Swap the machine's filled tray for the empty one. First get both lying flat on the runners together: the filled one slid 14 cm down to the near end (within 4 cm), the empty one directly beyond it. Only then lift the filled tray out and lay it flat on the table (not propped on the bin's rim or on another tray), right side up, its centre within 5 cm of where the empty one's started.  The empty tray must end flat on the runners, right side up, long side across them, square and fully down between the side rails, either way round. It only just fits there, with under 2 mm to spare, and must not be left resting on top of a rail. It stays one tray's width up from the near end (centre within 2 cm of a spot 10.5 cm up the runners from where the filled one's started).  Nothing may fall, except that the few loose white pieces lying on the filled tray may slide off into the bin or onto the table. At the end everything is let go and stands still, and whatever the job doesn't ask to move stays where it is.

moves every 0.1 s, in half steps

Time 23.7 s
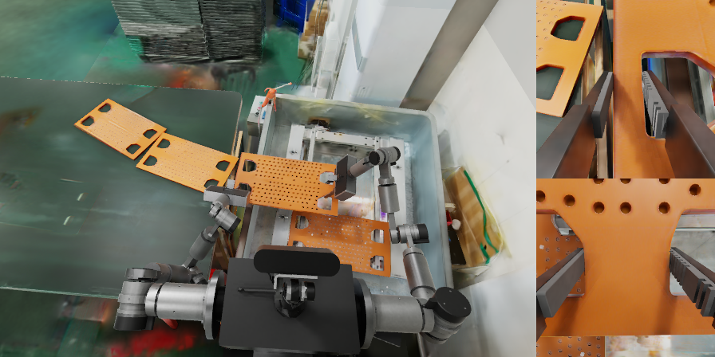C557 R566765405467593515517490598057e613732343 L470764410513570571598500482022e431762320

R625508519501502484490e538494498 L625504519514502495490
R623508515501502484490 L623506517512502495490
R623514515501500486490 L623512517510502497490
R621520517501500488490 L623516519510502497490
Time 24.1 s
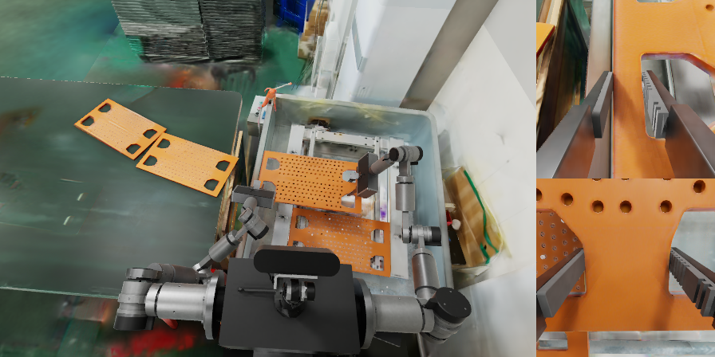C557 R591767409478596516517488598056e622731341 L495767414515563576598499481022e442760319

R617534515499502490490 L619528519508500498490
R615544517502502492490 L615538517508500498490e562478490
R607558516e531514478 L609552516e558476493
R601568514e525514479 L603564516
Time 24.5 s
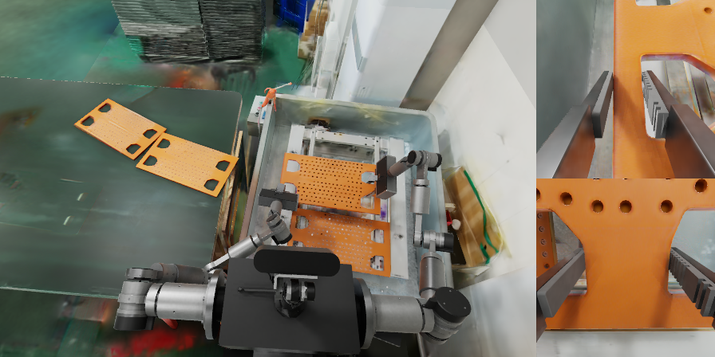C557 R615778412482597516517487598057e631732338 L518778418515560578598499481022e453756318

R585570511 L585564515
R571568510 L573560512
R553556509 L555546511
R539542508 L541534508
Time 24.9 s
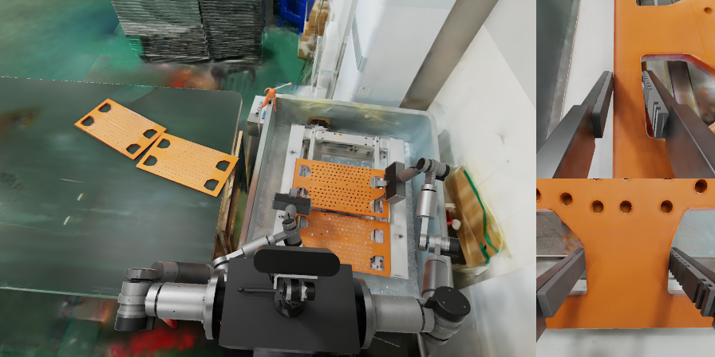C557 R628791414482597516518487598056e635733335 L532791420515560578598500481022e461750321

R526528506 L528522506
R518520503 L520514505
R510508503 L510506503
R504500502 L504500502
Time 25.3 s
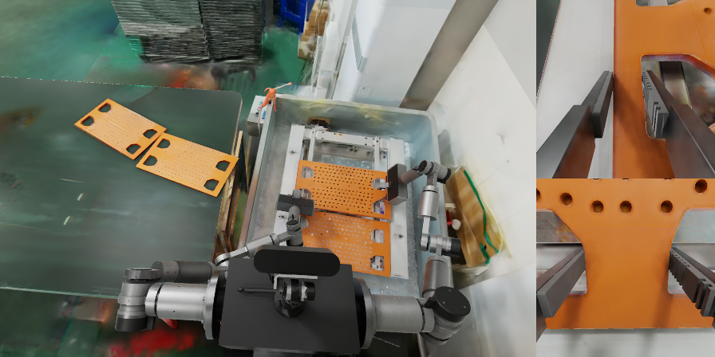C557 R631795415482597516518487598057e636732335 L535794421516560578598500481022e463747322

L502496502
hold
hold
R500510502 L502500502
R500522504 L502504504
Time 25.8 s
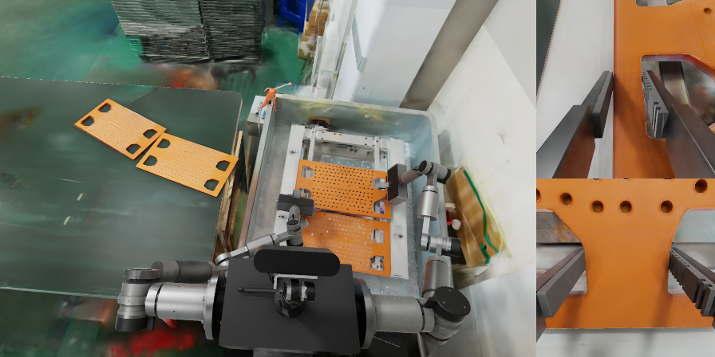C557 R631796415482597516518487598057e636732335 L535794421515560578598500481022e464746323

R502520502 L502506502
R504514500 L504506502
R506510500 L508504502
R508510500 L510500499
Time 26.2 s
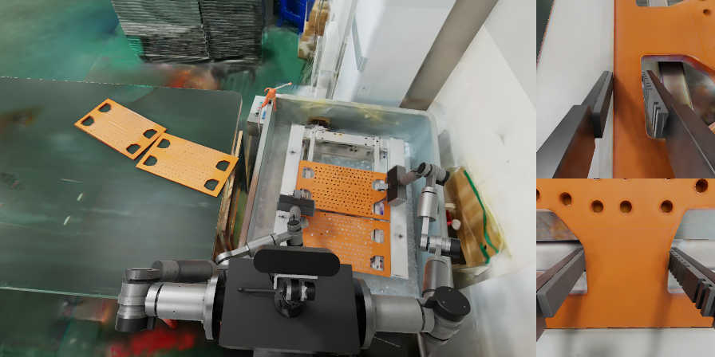C557 R632799415482597516518487597057e636733335 L536796421515560578598500481022e464745323

R508508500 L510500499
R508504500 L508500500
R506502500 L508500500
R506502500 L506502500
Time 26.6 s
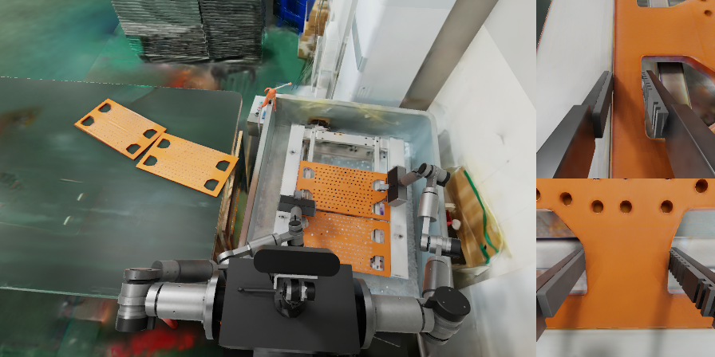C557 R633799415481597516518487598057e636733335 L536797421514560579598500482021e465744324

R504502500 L504500500500502500521
Re490502503 L504498500500502500521
Re490502503 L506498500502500498514
hold
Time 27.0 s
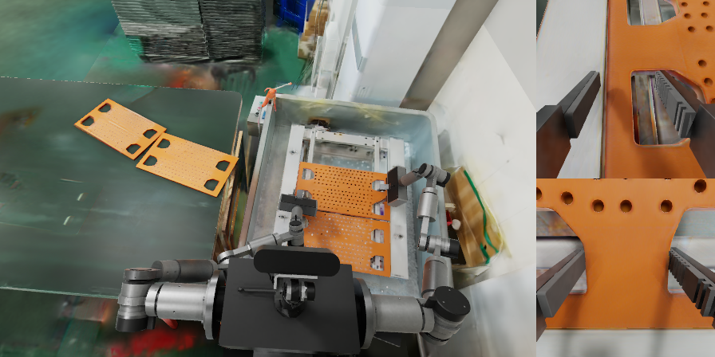C557 R633800415481597516517487598057e635733335 L538795422516559579598500480041e466744324

hold
hold
hold
hold
hold
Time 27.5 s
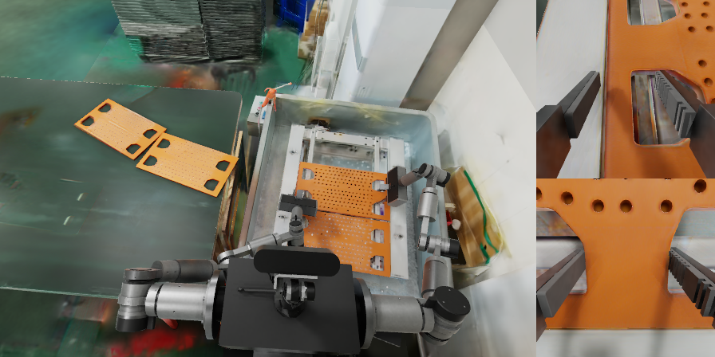C557 R633800415481597516517487598057e635733335 L538795422516559579598500480041e466744324

hold
hold
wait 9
R504500500500500500522
R504500500500500500522
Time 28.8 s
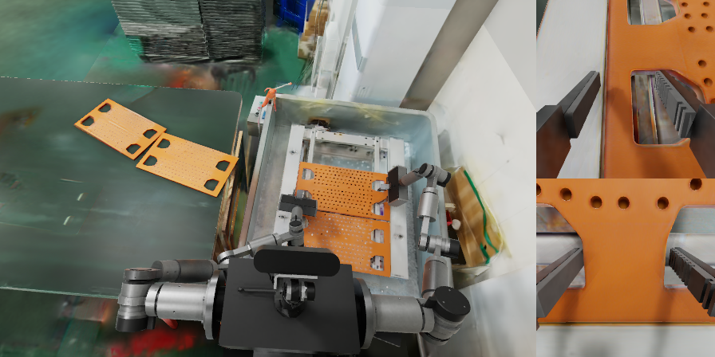C557 R634799416481597517517486598069e635733335 L538795421516559579598499480041e466744324

R502500500500500500515
hold
hold
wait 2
R498484498 L498488498
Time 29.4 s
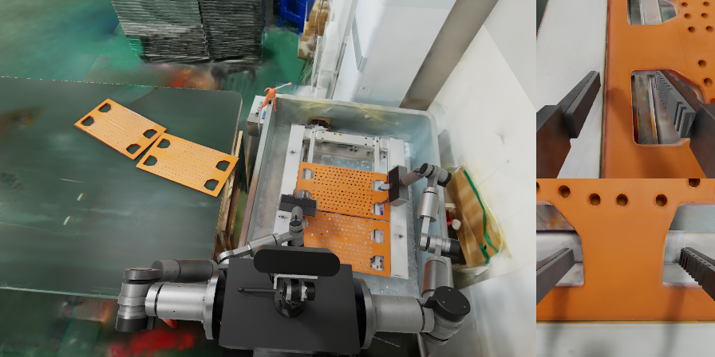C557 R634799416481597517517486598077e635733335 L538795421516559579598499480041e466744323

R498468496 L496476498
R495456490500500502500 L495466490498504502500
R493448484500500506500 L495460482498506504500
R490452469503500510500 L496466470496516506500
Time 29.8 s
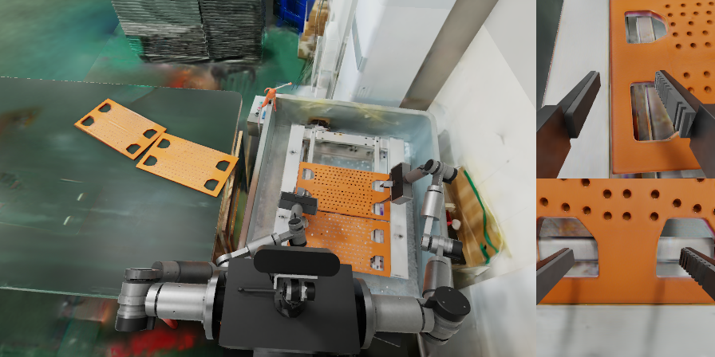C557 R632789413478596518517486598077e637733334 L538786419519559578597502476041e464747321

R489462455503498512500 L496474460493524510500
R488480439501498516500 L493488452491532517505
R486486433503498518500 L497490446491540519505
R486496429503498520500e511544445 L497498442489544521507
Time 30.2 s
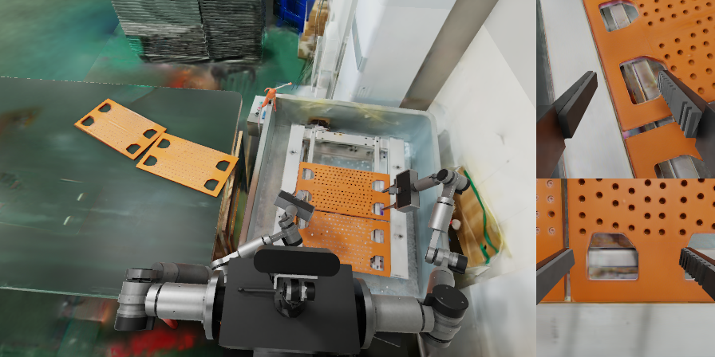C557 R629784401467592519517486597077e641740324 L537783409530567568586512451047e458752320

R486502431503498522500e509542445 L497502442489546523505
R488506433503496522500 L497506446489548523507
R488508435503496522500 L497506448489548523505
R488510437501498522500 L497508450489546523507e495494516
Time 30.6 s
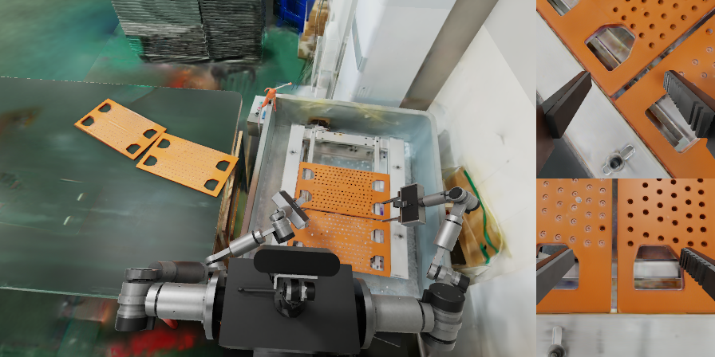C557 R626785387452585521518486597077e643748312 L536784397538578550561520423056e453753324

R488510437501498522500 L497508450489546523505e503488514
R488508437503496522500 L499510448487548521507
R488510435503496522500 L499508448487548521505
R486510433503498522500 L497510448489546523508
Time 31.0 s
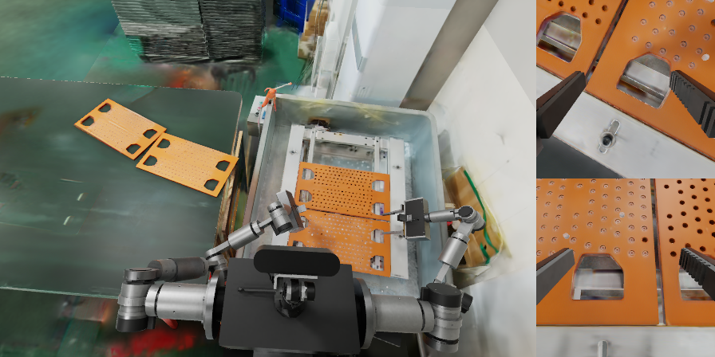C557 R624787374438575521518487598077e644753300 L536787386538588529526519405065e453749329

R486512429503498522500 L497514446491548523506
R486518429503498520500 L497518446491544521507
R488520429501498518500 L497520446491540521500e522480507
R488526437501498516500 L497526452491534517505e522486499
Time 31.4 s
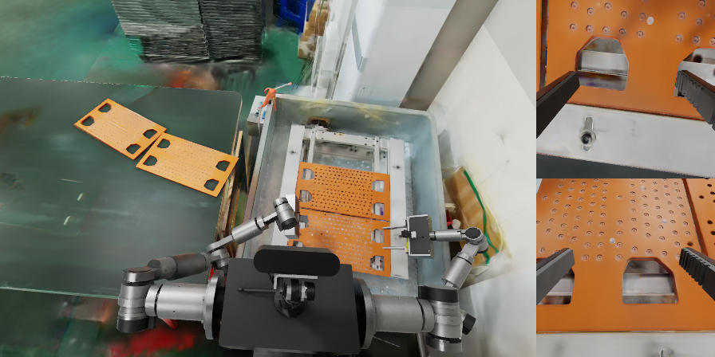C557 R622790359428566522518487598077e644758287 L535791375530595512492515401074e456745333

R489534445503498512500 L500530460493526512500
R492534466500498508500 L499528480496514506500
R497530488 L502522496
R500516500 L500512500
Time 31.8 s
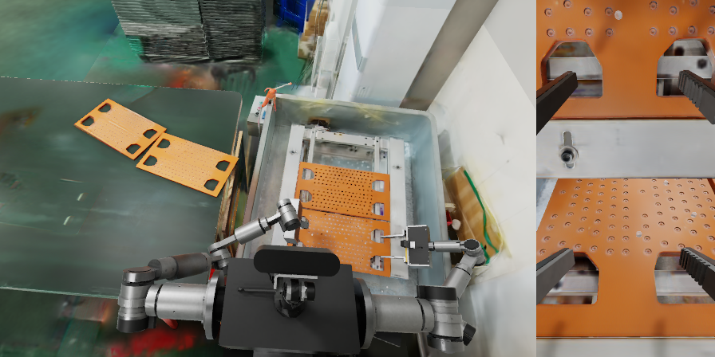C557 R621796353425562521518488598077e642759280 L535796370527596506483511402076e457744332

R500504500 L500504500
hold
hold
R500516504 L502514500
R500530506 L502530502
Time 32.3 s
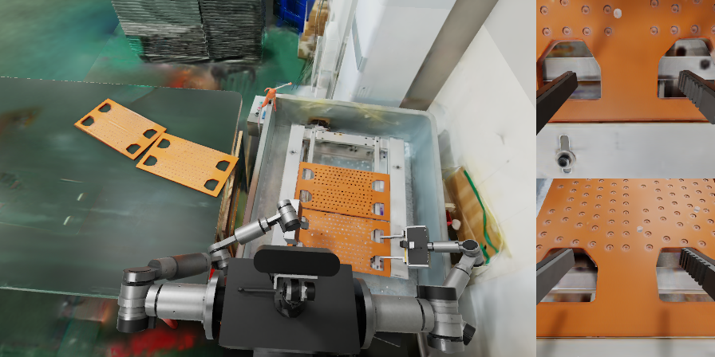C557 R621799354425562521517488598077e642759280 L536798371527596506483511402076e457744332

R500538506 L502538502
R500542506 L502542502
R500534504 L502532502
R500524500 L500522500e507508484
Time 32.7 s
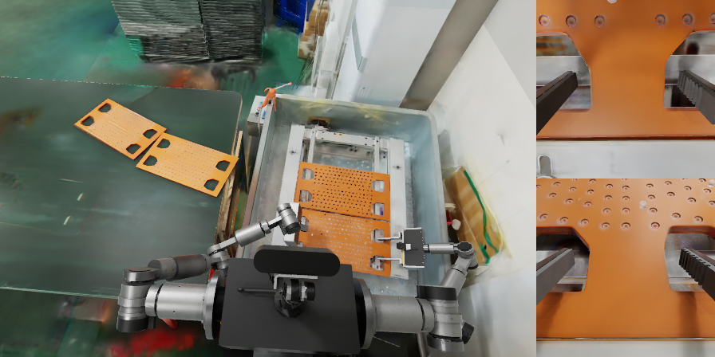C557 R621806355425562521518488598077e641760281 L536805371527596506483511402076e456746331

R500514500500500500488 L500514500500500500490e509508481
R500510500500500500488 L502510498500500500490
R500506500500500500468 L500506500500500500468
R500502502500500500472 L500502500500500500472
